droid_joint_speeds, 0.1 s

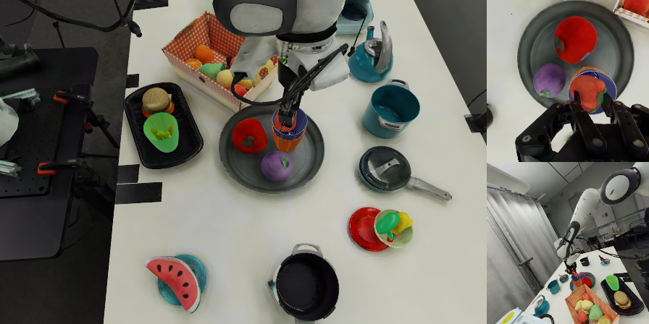R joints 2 38 -10 -92 5 130 16, 689 -83 136, -1 -4 -100, 42 91 -4, 36. Camera 559 -465 692, 4 45 -89, 100 -9 0

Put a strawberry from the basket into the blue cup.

[0.01, 0.03, -0.01, -0.01, -0.02, 0.04, 0.01, 0.99]
